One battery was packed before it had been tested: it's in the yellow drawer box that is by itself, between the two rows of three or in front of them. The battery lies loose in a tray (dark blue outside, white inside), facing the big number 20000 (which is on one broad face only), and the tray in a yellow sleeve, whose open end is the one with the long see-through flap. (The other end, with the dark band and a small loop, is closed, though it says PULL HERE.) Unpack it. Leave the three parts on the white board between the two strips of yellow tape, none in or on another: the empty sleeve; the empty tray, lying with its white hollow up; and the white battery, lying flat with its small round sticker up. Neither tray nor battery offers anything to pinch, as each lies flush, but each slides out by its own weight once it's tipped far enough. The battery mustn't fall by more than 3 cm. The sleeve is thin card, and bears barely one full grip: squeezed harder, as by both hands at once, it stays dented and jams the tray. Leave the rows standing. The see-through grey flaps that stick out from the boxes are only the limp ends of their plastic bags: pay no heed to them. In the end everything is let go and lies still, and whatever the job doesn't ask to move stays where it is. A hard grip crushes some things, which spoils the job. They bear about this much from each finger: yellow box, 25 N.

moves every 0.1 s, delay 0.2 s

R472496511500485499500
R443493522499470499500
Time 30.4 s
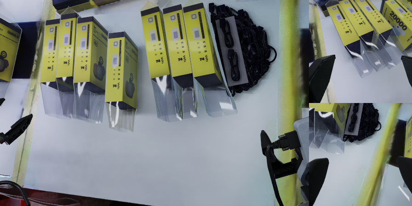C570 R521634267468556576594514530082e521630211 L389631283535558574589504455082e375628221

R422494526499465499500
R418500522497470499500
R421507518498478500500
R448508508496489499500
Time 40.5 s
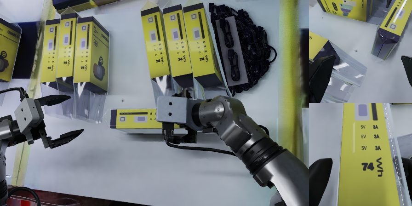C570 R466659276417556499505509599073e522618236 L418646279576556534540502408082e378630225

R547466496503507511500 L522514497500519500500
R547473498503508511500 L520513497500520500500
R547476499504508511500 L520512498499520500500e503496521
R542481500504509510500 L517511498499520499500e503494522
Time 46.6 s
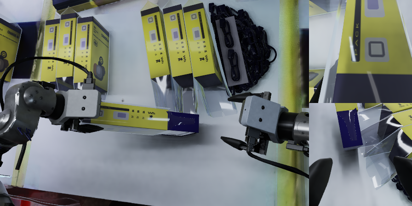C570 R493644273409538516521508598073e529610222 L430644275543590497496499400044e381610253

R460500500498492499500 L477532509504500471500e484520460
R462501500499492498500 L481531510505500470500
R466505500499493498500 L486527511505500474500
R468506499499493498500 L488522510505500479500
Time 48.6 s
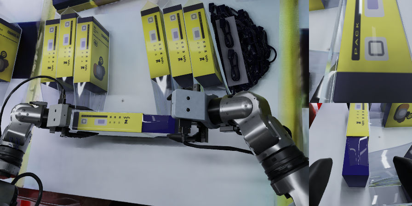C570 R469645275408540497501509600073e524617233 L419666276583555496494502400044e379628238

R475520495
R478520495499502500500
R484516496
R489512497500502499500 Le497494502
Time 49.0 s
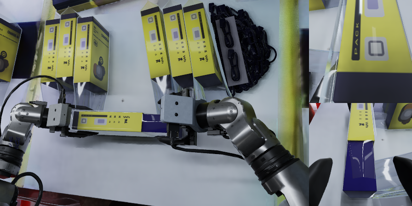C570 R461650274408539498501509600073e523620234 L419666276583555496494502400044e379627238

R495507498 Le497494502
R498504498
R500502499499501500494
R500502499499501500494
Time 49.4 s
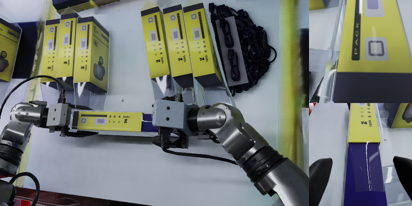C570 R458653273408540500503508600073e521622235 L419666276583556496494502400044e379626238

R499501499499500500488
R499501498500500500488
R500501498500500500488
R500500499500500500488
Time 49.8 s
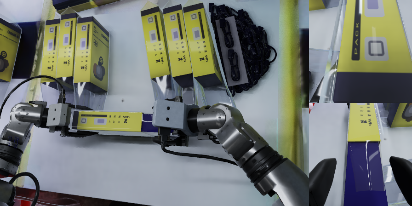C570 R458654273408540500504509600059e521622235 L419666276583555496494502400044e378626238

R500500501500500500488
R500500501500500500488
R500500501500500500488
R500500500500500500488
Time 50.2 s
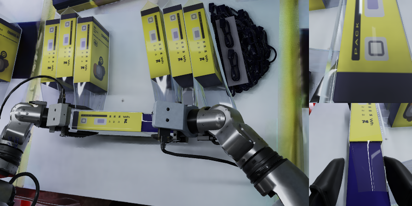C570 R458654273408540500504509600042e521622235 L419666276583555496494502400044e378626238

R500500499500499500488
R500500499500499500494
R500500499500500500494
R500500499500500500494
